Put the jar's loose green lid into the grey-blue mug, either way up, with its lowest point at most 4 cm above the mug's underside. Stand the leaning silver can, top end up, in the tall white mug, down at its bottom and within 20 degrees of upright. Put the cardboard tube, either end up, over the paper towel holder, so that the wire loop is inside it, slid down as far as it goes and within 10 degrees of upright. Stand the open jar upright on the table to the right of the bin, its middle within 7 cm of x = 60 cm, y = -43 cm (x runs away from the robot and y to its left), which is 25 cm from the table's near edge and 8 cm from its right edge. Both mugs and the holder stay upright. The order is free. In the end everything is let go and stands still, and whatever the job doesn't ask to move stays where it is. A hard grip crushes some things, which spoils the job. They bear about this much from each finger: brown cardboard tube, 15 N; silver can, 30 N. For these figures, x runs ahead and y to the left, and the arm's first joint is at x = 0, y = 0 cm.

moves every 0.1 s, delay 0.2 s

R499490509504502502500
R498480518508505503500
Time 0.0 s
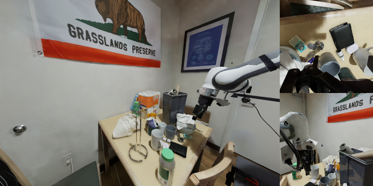C512 R596574373477597499419481445088e668469276

R497470527512507504500
R498464530514509505500
R499461531515510505500
R500460531515510505500
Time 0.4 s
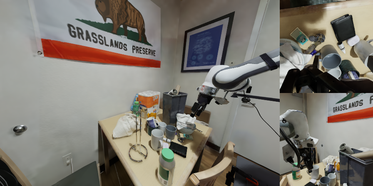C512 R594568379473596509418482446088e669469275

R500461531515510505500
R499462532515510504500
R499464533515510504500
R498465534514510504500
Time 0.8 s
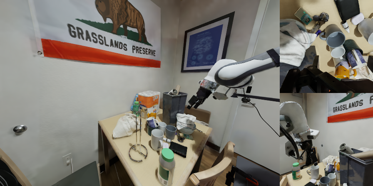C512 R593557389469591525414484451088e669470272

R497466535514510504500
R497467537514510504500
R496469539514509504500
R495471540513509504500
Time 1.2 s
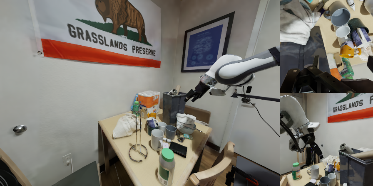C512 R592547399467585541411486456088e668469271

R494473542513509504500
R493474543512509504500
R492475544512509504500
R491475545512509504500
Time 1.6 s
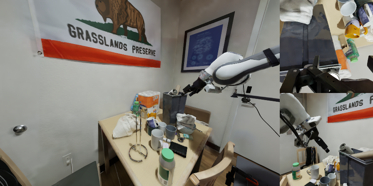C512 R590539408466577554409487461088e665469272

R490476546512509504500
R490476546512509505500
R490478544511508504500
R491480541510507504500
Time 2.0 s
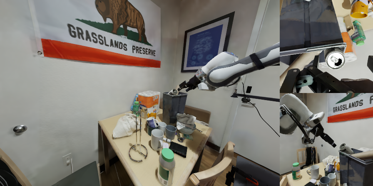C512 R587530422468567567406487467088e658467278

R494487530507505503500
R496492519504503502500
R498496510
R499497506
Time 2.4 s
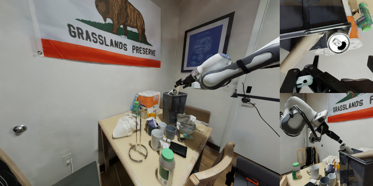C512 R585526430469560574405487471088e652467283

R499497504
R500498503
R500499503
R500500502
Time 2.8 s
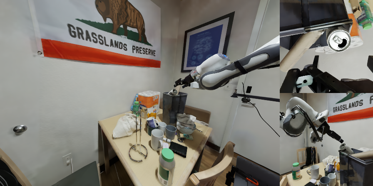C512 R585525431469559575405487471088e651467284

hold
hold
hold
hold
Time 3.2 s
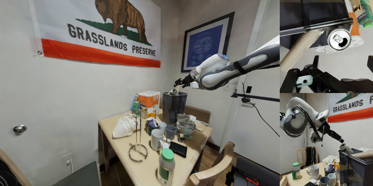C512 R585525432470559575405487472088e651467285

hold
R498507505498500500491
R495514510497501500491
R493520515496501499493
R492524518496501499500
R491525520496500499500
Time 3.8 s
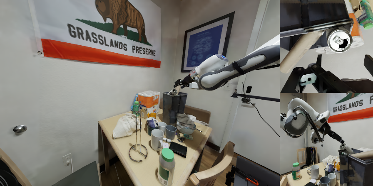C512 R584527433470560574405487472078e650467286

R491524520496500499500
R491523520496500499500
R491522520496500499500
R491521519496500499500
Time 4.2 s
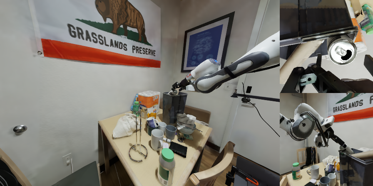C512 R582535438471564572405487473078e648467295

R492520517497500499500
R494514512
R497508507
R498502504
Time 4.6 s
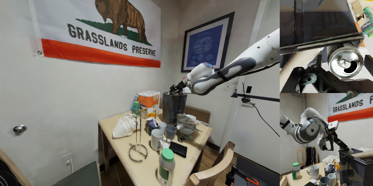C512 R580541443471566570405487473078e646468302

hold
R500499500499500500472
R500500499499500500472
R500501499499501500475
